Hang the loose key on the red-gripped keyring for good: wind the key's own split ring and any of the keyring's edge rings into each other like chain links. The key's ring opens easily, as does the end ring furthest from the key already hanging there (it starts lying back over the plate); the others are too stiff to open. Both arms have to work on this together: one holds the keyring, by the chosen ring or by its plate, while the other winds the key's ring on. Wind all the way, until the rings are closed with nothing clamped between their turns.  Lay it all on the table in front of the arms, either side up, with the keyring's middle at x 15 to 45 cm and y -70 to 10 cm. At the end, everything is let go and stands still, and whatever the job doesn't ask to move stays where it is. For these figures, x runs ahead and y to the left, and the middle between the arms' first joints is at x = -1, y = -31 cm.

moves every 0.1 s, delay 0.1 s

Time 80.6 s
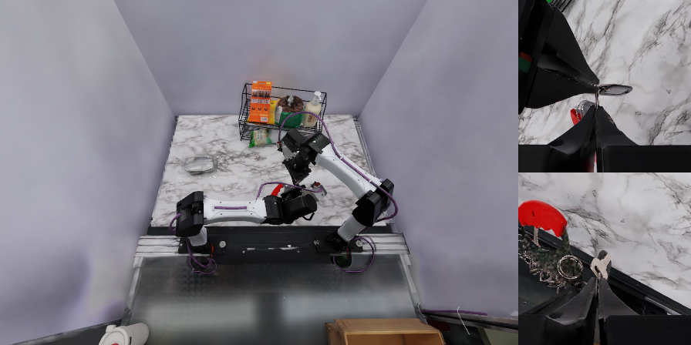C560 R540691346481598508584511553003 L540689339542545579561551439002

R497499500
R498499501
R499499501
R499499501
R499498501499503502498
R499498502498507504498
R499499501496510505498
R499499501496513506498
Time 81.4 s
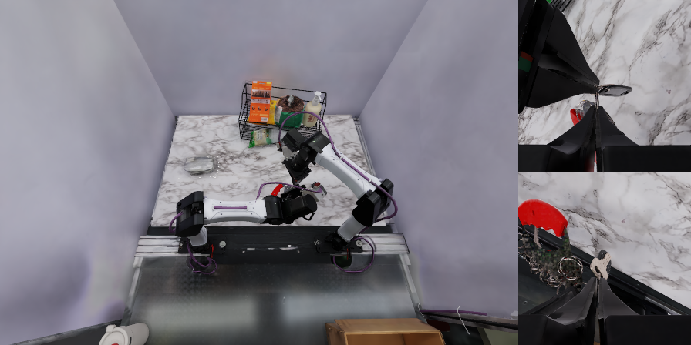C560 R540691346480598507585514551003 L540689339542545579561551439002

R499499501497511504498
R498499500498508503498
R498499499499505502498
R498499500500504502498
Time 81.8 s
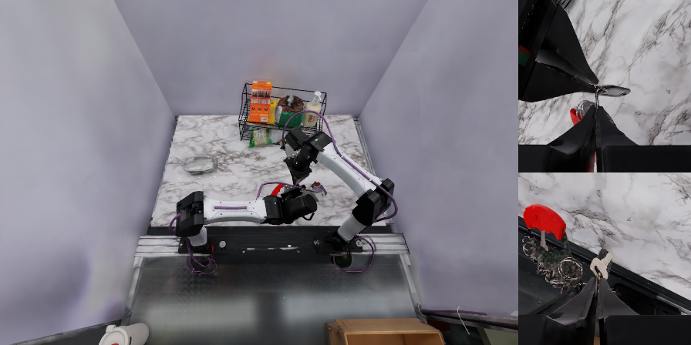C560 R540691346479597506587517546003 L540689338542545579560551439002

R499499500500503502498
R499499500500503502498
R500499500500503502498
hold
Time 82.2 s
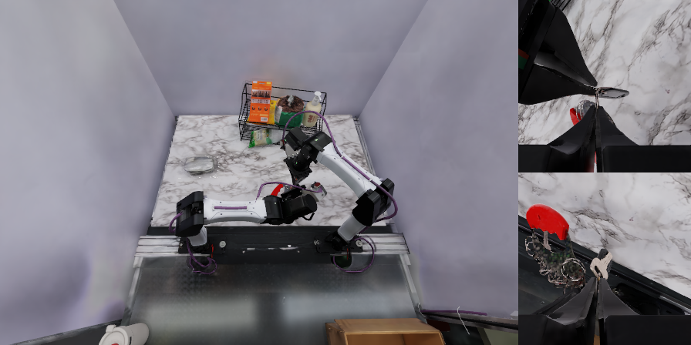C560 R540691346478597505588518544003 L541689338542545579560551439002

hold
R500497500
R500497500
R500498500
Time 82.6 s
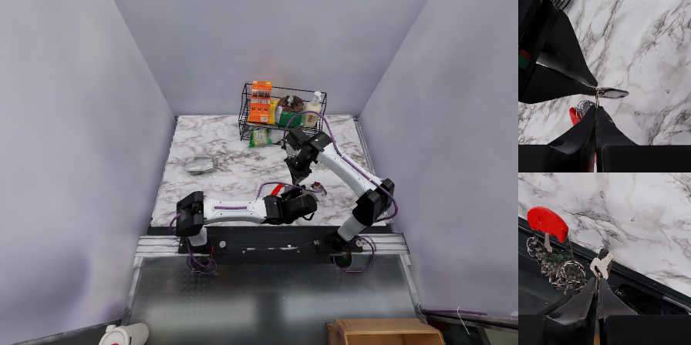C560 R540691346477597506589518542003 L541689338542545579560551439002

hold
hold
hold
hold
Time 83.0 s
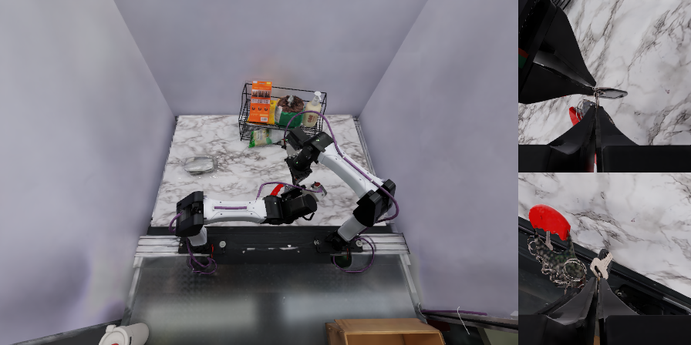C560 R540691346477597506589519542003 L541689338542545579560551439002

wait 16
R501500499
R501500498
R500500496
R499500496
R498499495
R497498496
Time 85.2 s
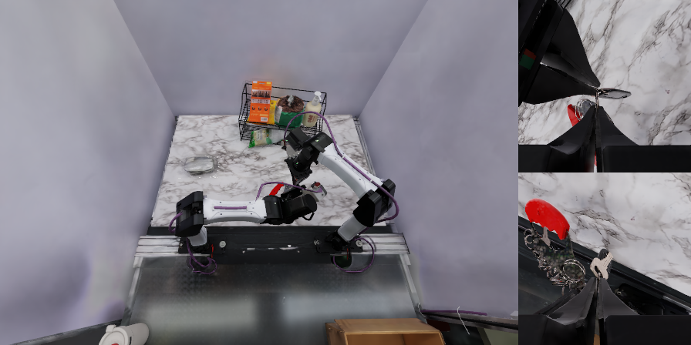C560 R540691346477597505589518542003 L541689338542545579560551439002

R497497497
R497496497
R498496497
R498496497
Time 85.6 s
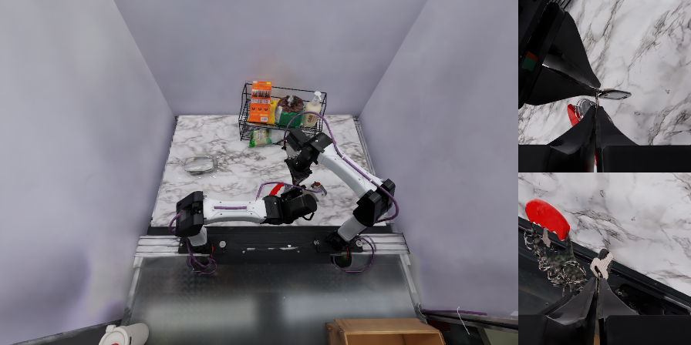C560 R540692346477597505589519542003 L541689338542545579560551439002

R498496497
R498496497
R499496497
R499497497
R499497497
R500498497
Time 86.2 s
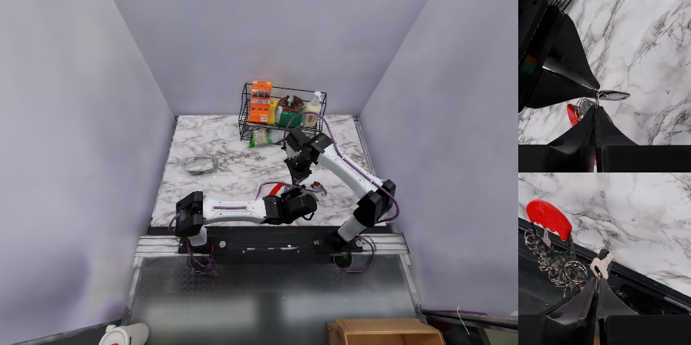C560 R540691345477597507589518542003 L541688338542545579561551439002

R500499498 L500502500
R500499498 L500502500
R500499497 L500502500
R499499498 L500502500
R500499498 L500502500
R500499498 L500502500
R500499498 L500502500
R500499498 L500502501
R499499498 L500502500
L500502500
R498499500
R498499501
R498499501
R498498501
R498498501
R498498501
R498498501
R498498501
R498499501 L500502500
R498499501 L501502500
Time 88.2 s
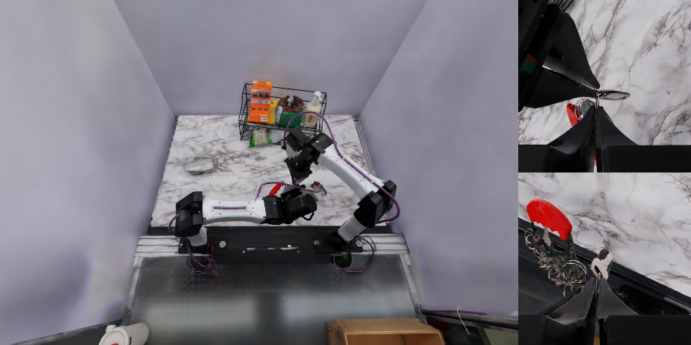C560 R540691346477597508589518542003 L540688338542544579561551439002

L501503500
L501503500
L502503499
R498501500 L502503499
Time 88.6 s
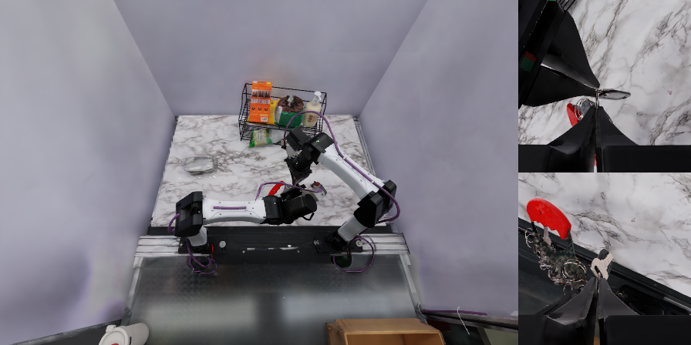C560 R540690346477597508589518542003 L540688339542544580561551440002

R498502500 L502503499
R498502500 L502503499
R499502500 L501502500
L501502500
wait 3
R501501500
R502501501
R503501502
R504500503
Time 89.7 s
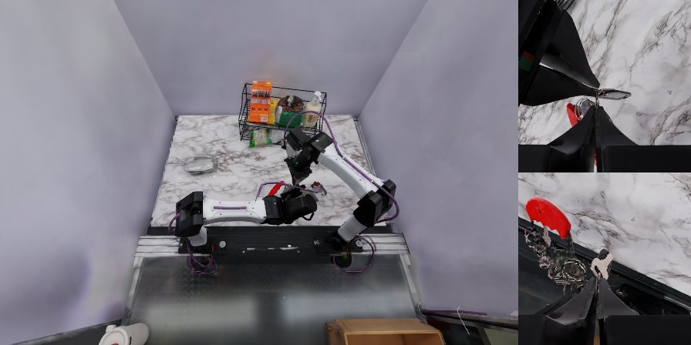C560 R540690346477597507589518542003 L540688339542544579561551439002

R503500503
R502500503
R502501505 L499494501
R501501507503500499498 L499491501502499497499
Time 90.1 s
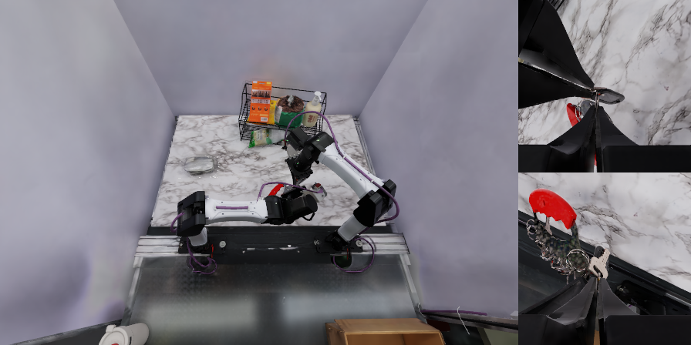C560 R540690344476597504589520542003 L541691338542547578558551437002

R501501507503500499498 L499491501502499497499
R501501507503500499498 L499492501502499497499
R501501507503500499498 L499492501502499497499
R501501507503500499498 L499492501502499497499
R501501507503500499498 L499492501502499497499
R500501506503500499498 L499493501501499497499
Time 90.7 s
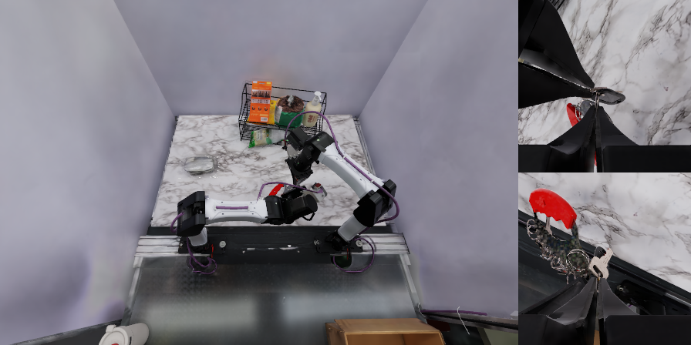C560 R540690345476597504589520542003 L541690338542546578559551438002

R500501506503501499498 L498494500
R501501504 L499496500
R501501503
R502501501
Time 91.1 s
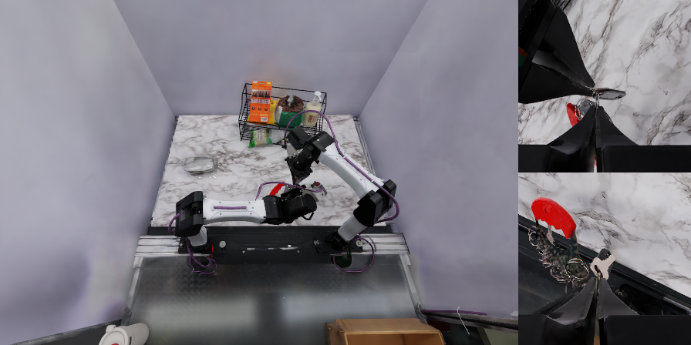C560 R540690346475597506588520543003 L541688338544544579561549438002

R503501500 L497503500
R503501499 L496504500500499503499
R503500499 L496505500500499504499
R503500499 L496505499500499504499
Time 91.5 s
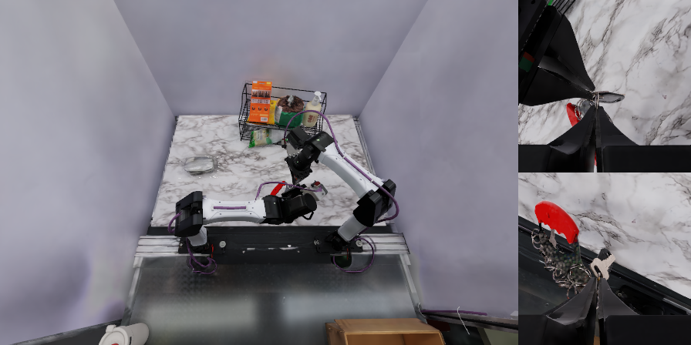C560 R540690346476597506588520542003 L542687339544543579562549439002

R502500498 L496505500500500504499
R502500498 L497504500500500503499
R502500498 L498504500
R502500498 L499503500
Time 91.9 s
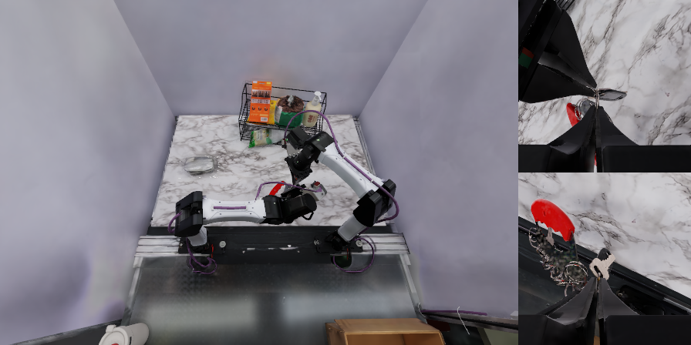C560 R540690346476597507589519542003 L541688339543544579561550439002

R502500498 L499502500
R502500498 L500502500
R502500498
R501500498
R501500498
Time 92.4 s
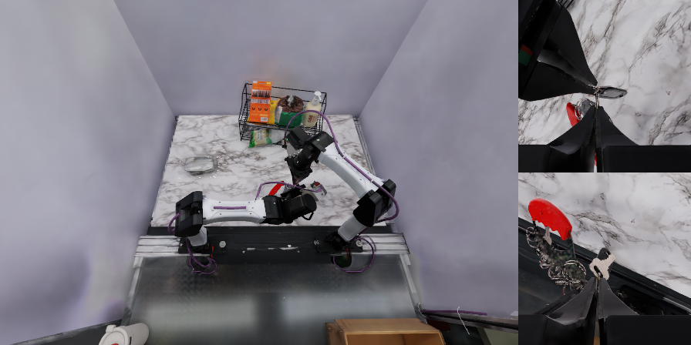C560 R540690346476597507589519542003 L540688339542544579561551439002

hold
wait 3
L500502500
L500503499499500501499
L500503500
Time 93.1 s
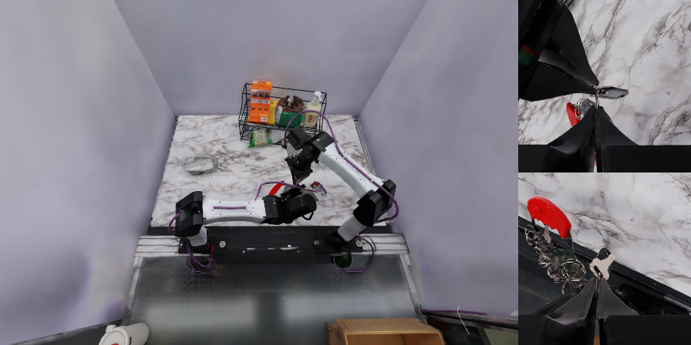C560 R540690346477597506589519542003 L540688339542544579561551439002

L500503500
L501502500
L501502499
L501502499
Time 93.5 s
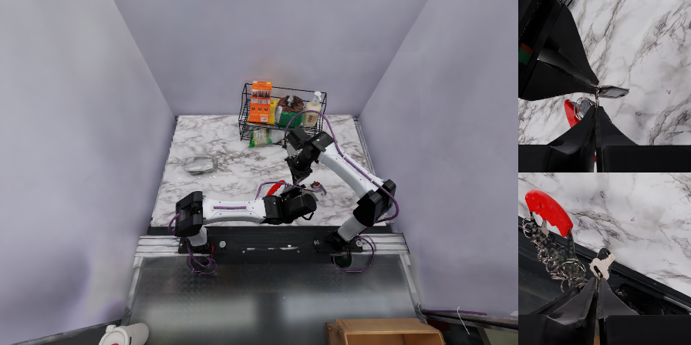C560 R540690346477597506589519542003 L540689339542545579560551439002

hold
hold
L502499500
L502499500
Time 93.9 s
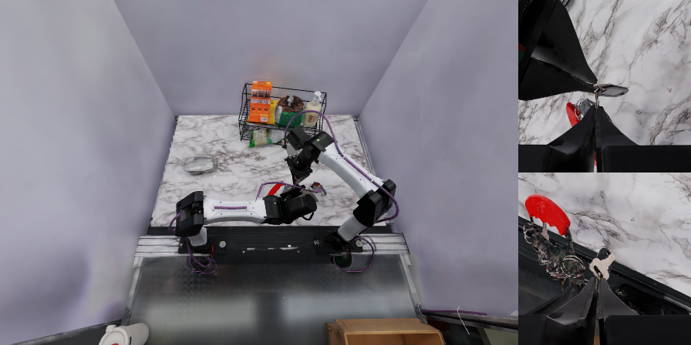C560 R540690346477597506589519542003 L540689339542545579560552439002

L502499499
L502498499
L502498499
L502498500
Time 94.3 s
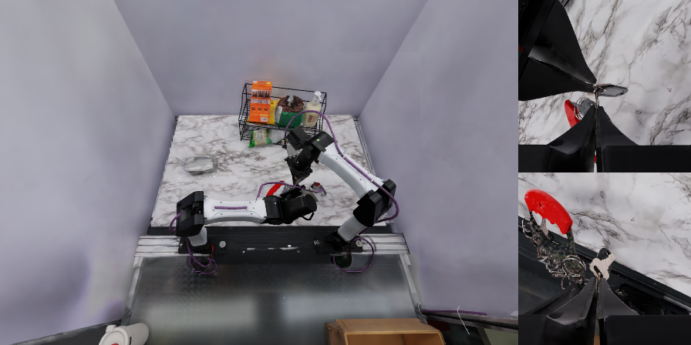C560 R540690346477597506589519542003 L540689339541545579560552439002

L502498500
L502498500
L502498500
L501498499
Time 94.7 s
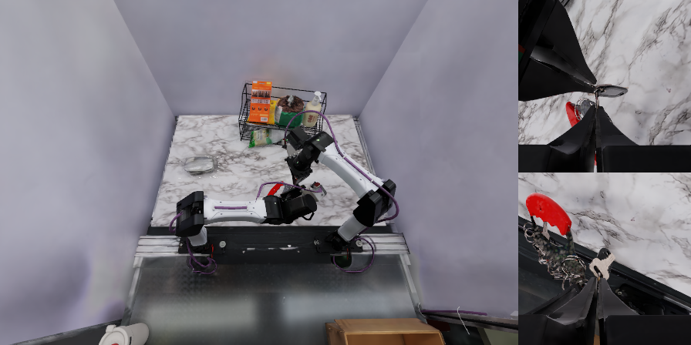C560 R540690346477597506589519542003 L540689339542545579560551439002

hold
hold
hold
hold
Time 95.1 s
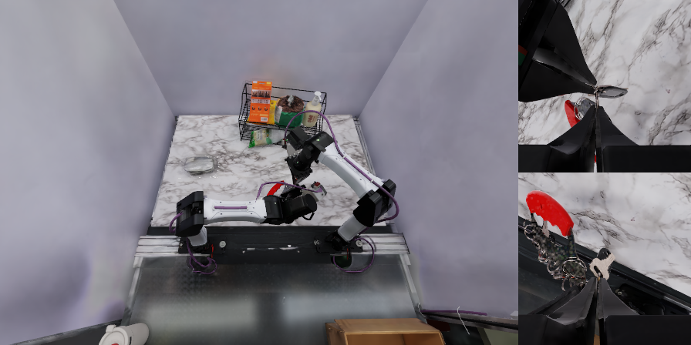C560 R540690346477597506589519542003 L540689339542545579560551439002

hold
hold
hold
hold
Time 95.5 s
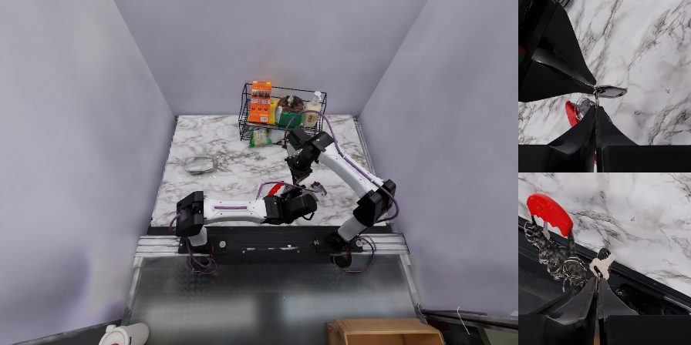C560 R540690346477597506589519542003 L541689339542545579560551439002

hold
hold
hold
hold
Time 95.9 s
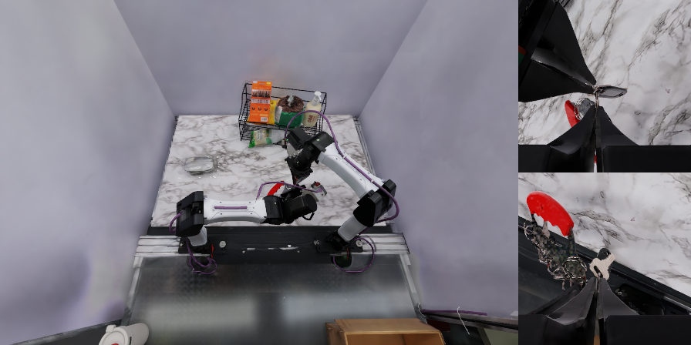C560 R540690346477597506589519542003 L540689339542545579560551439002

hold
hold
hold
hold
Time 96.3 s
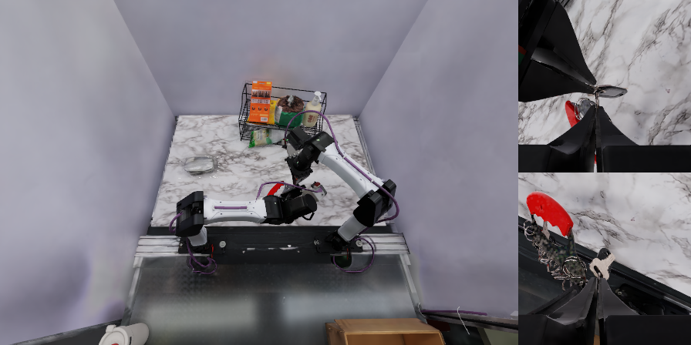C560 R540690346477597506589519542003 L540689339542545579560551439002

hold
hold
hold
hold
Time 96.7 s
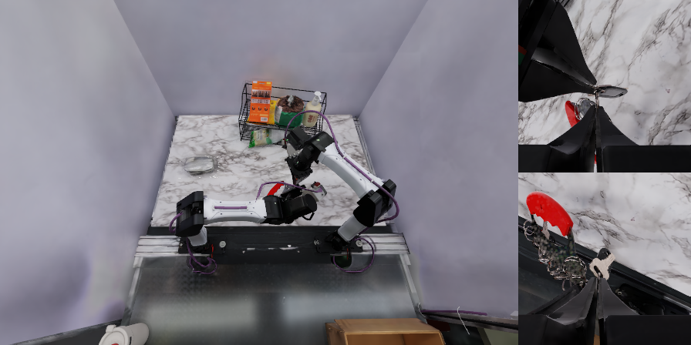C560 R540690346477597506589519542003 L540689339542545579560551439002

hold
hold
hold
hold
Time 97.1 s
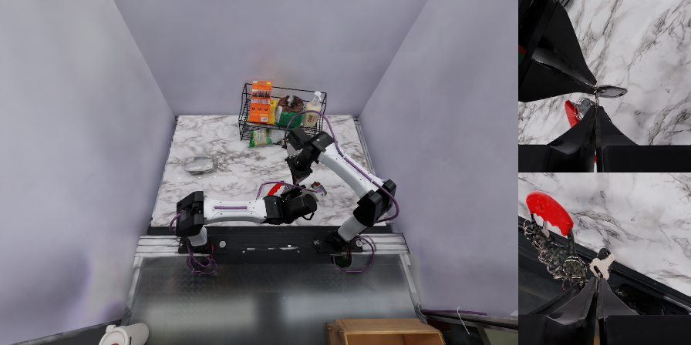C560 R540690346477597506589519542003 L540689339542545579560551439002

hold
hold
hold
hold
hold
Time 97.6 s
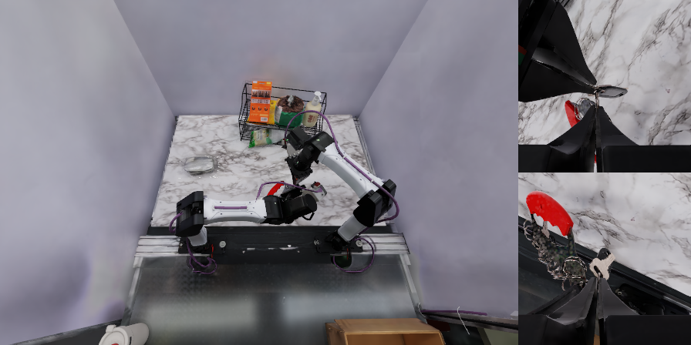C560 R540690346477597506589519542003 L540689339542545579560551439002

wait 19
R499500499499499500498
R498500497
R496500496499498501498
R496500495498498501498
R497500496
R498500497
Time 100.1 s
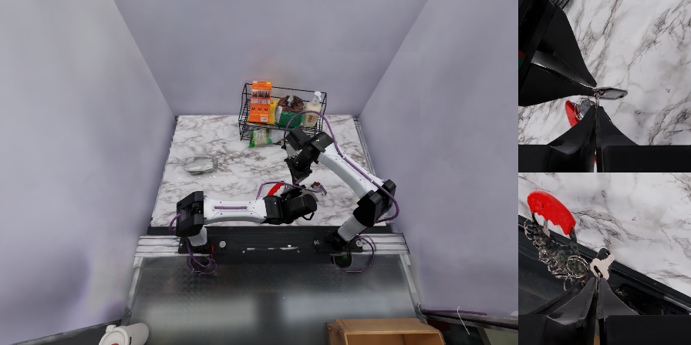C560 R540690345476597506588519543003 L540689338542546579560551438002

R498500497
R498500497
R498500497
R498500497
R498500497
R498500497
R498500497
R498500497
R499500498
R499500498
R499500498
R499500498
R498500499
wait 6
R497500500
R497500500
R496499501 L501499501
R495498502 L501499501
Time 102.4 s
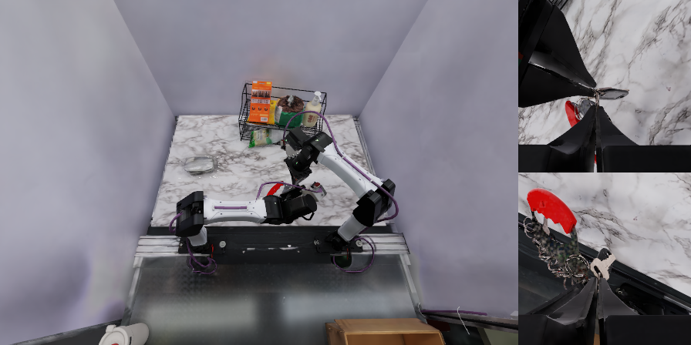C560 R539690345476597505588519543003 L540689338541546579560551438002

R496498501 L502499501
R496498501 L502499500
R496499501 L502499500
R496499501
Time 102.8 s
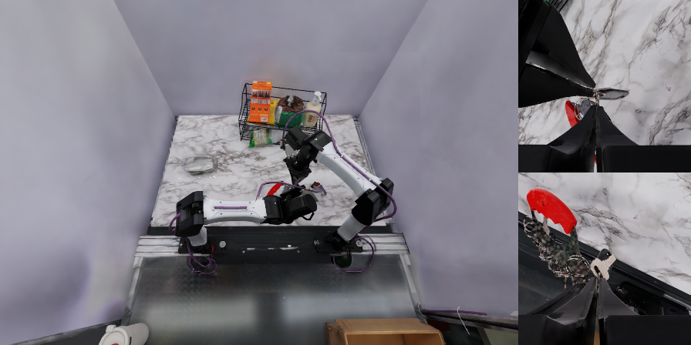C560 R539690345477597504588519543003 L540689338541546579560551439002

R496498501
R496498501
R496498501
R497499501
R497499501
R497499501
R497499501
R497499501
R497499501
R496498502
R494497503
R493496505
R492495505 L503500499
R493496504 L504501498
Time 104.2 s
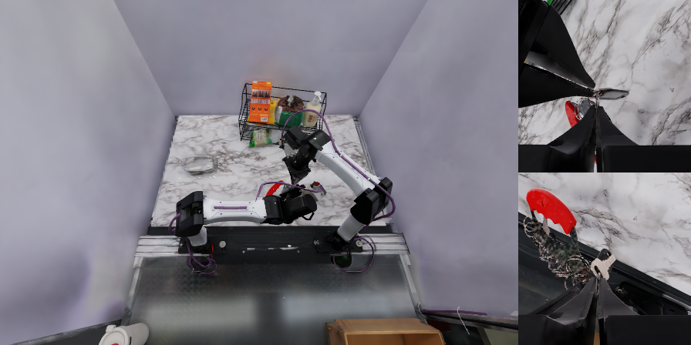C560 R538690346478597504588518544003 L539689339540545580561552440002

R494497503 L504502498
R495498503 L504502498499502499499
R495498503 L504502498
R495498503 L504502498498502499499
R495498503 L504502498
R495498503 L504502498
R495498503 L504502497499503499499
R495498503 L504502498
R495498503 L504502498
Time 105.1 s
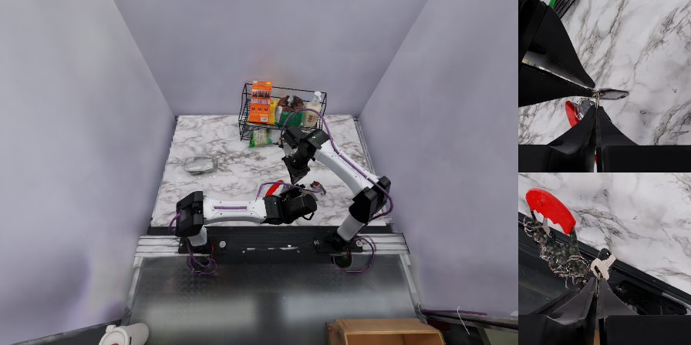C560 R538689346479598504588518544003 L539688339540544580561553441002

R495498502 L504502498
R495499502 L504502497498502499499
R495499502 L504503498498502499499
R493498502503494499498 L504503498
R491498502504488496498 L503503498
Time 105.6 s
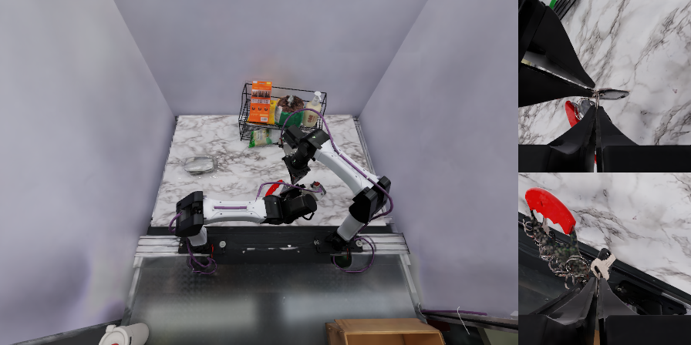C560 R538689346479598504588517544003 L539688339540544581561553441002

R489498502506482494498 L504503497498502499499
R488498502507478493498 L504503497498502499499
R487498502507477494498 L504503497
R486497502507477494498 L503503498
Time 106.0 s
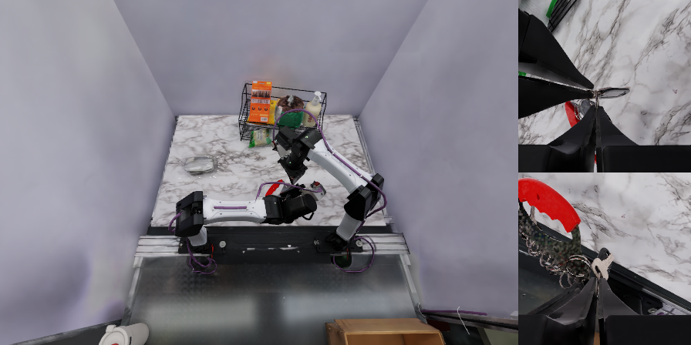C560 R537689346490599505580505560003 L539688339540544581561553441002

R487497503506483498498 L503503498
R489498503504489501498 L503503498
R489499504503495504498 L504504497
R490499504502497505498 L504504497498502499499
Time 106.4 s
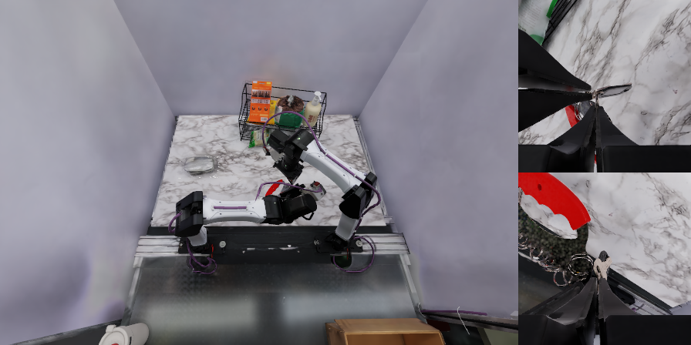C560 R536689346495600506571499570003 L539688339540544581561553441002

R490498504502498505498 L504504497
R490498504502498505498 L504504498
R490498504502498505498 L504504498
R490499504502498505498 L503504498
R490499504502498505498 L504504497
R490499504502498505498 L504504497
R490499504502499505498 L504504497
R490499504502499505498 L503504498
R490499504502499505498 L503504498
R488499504503492501498 L503504498
R486500503504486497498 L504504497
R484500503505481493498 L503504497
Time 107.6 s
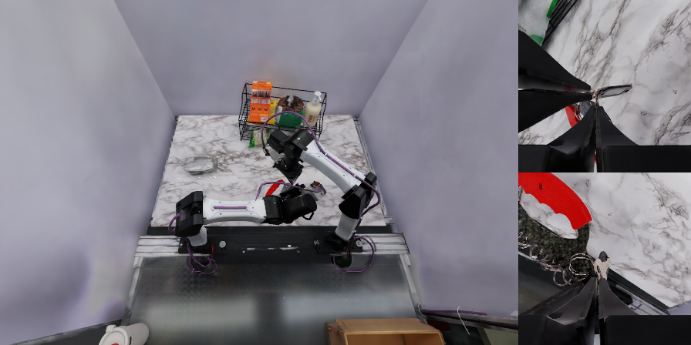C560 R536688345497600506569498572003 L539688339540544581561553441002

R483501504506479492498 L503505498
R484501504505485497498 L503505498
R485500505504491502498 L503505498
R486500506503496505498 L504505497498502500499
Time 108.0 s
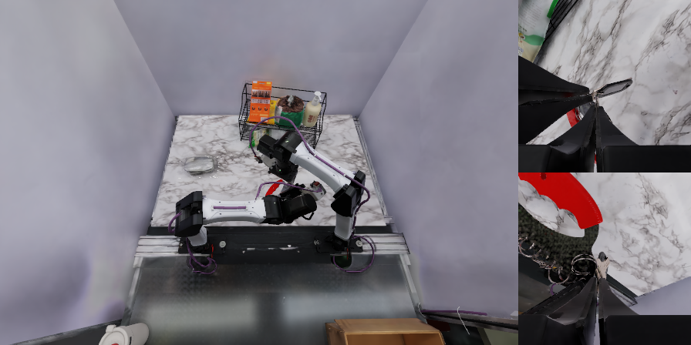C560 R535689345508599509554488583003 L539688339540544581561553441002

R486500506503497506498 L504505497
R486501505503498506498 L503504498
R486501505503498506498 L503505498
R487501505503498506498 L503505499
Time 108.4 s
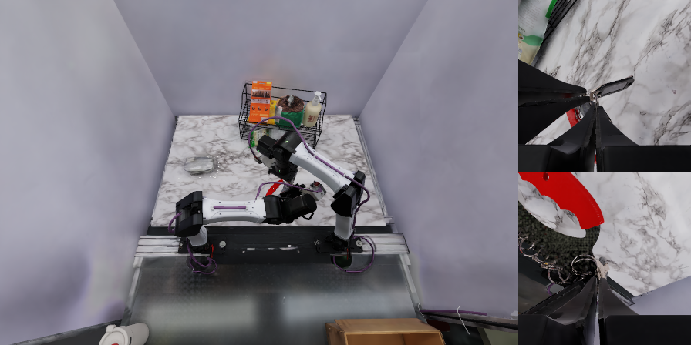C560 R535688345508599509553488584003 L539688339540544580561553441002

R487501505503498506498 L503505498
R486501505503498506498 L503504499
R487501505503498506498 L503504498
R487501505503498506498 L503505499
R487501505503498506498 L503505498
R487501505503498506498 L503504499
R487501506503499506498 L503504498
R489501506501502507498 L503505498505503503499
R492500506500505508498 L503505497511505506499
R494500507499508508498 L503505497517507509499
R496500506498511509498 L503505497521508512499
R498500506497513510498 L502505496522508514499
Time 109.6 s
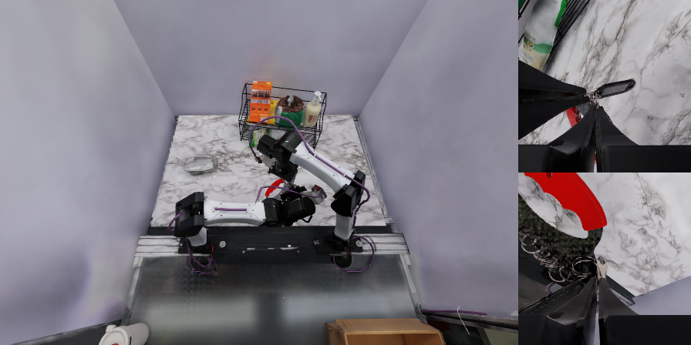C560 R536689345507599508556489582003 L540688339542535584556563445002

R499499506497514510498 L502505496523508515499
R501499506497515509498 L502504496523508515499
R503498506498515508498 L502504497524508515499
R503498506499511507498 L502504498517505512499
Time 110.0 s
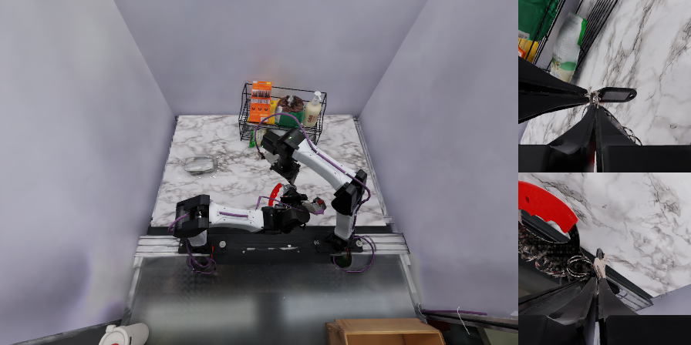C560 R536689345503600502565497576003 L540689338546522586545578456002

R503498506501508505498 L501503499511503510499
R502498506502505504498 L501503499506502508499
R502498505502504504498 L500505498503501506499
R502498504502504504498 L500507498502501506499
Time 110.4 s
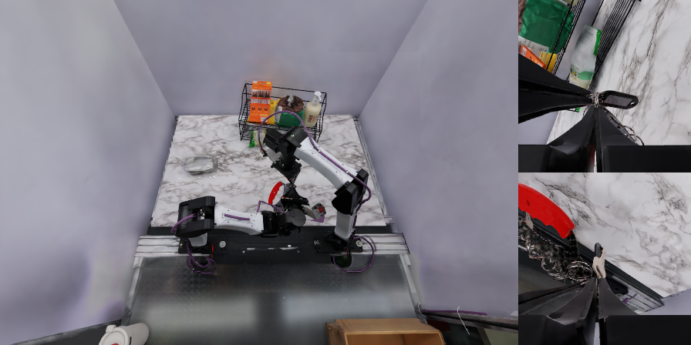C560 R536689346501600501568498573003 L541688338547516587541583463002

R501499504502504504498 L500507498501501505499
R501500504501503503498 L500508498501501505499
R501501504 L499509498500501505499
R501501503 L499509498499501504499
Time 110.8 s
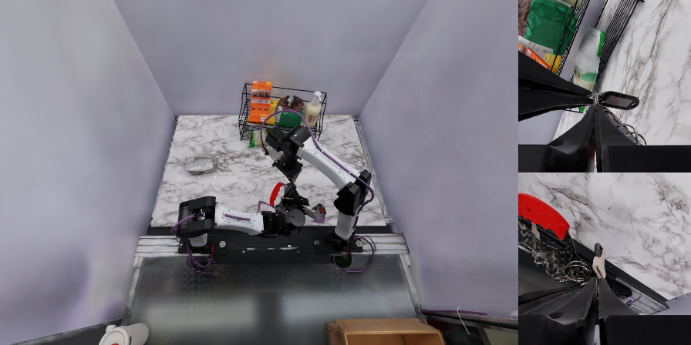C560 R537688346498600501571500571003 L541687339547515587539585464002

R501501503 L499509498499501504499
R501501503 L500508498499501504499
R501500503 L500508498499501503499
R501500503 L500507498499501503499
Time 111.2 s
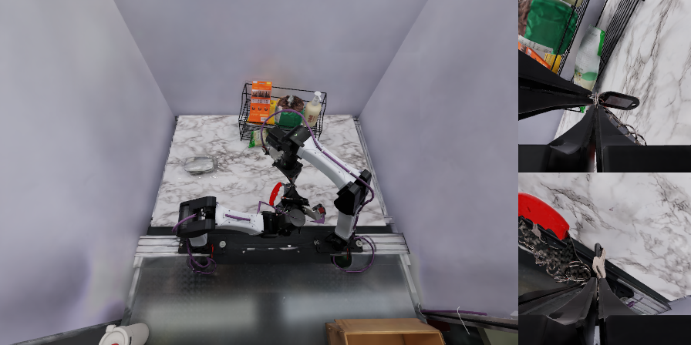C560 R537688346498600501571501571003 L541688339546515587539585464002

R501500503 L500507498499501503499
R501500503 L500507498499501503499
R501500502 L500507498499501503499
R501500502 L500506498
